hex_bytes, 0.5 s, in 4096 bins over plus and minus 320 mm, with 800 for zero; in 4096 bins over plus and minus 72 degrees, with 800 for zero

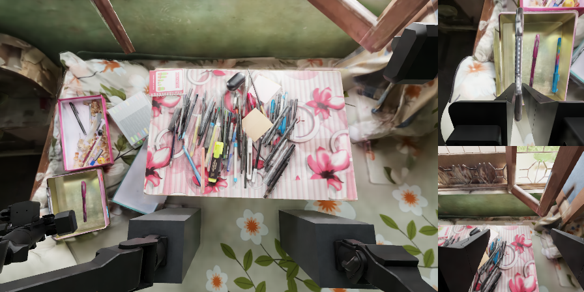R 291 262 202, 0 65 76, 100 2 -2, 86. L -534 641 -90, -30 93 23, 95 26 20, 7. Camera 634, -3 98 21, 100 3 0

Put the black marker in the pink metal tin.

8008008008008008000007F180F9167FE8007FFFFF
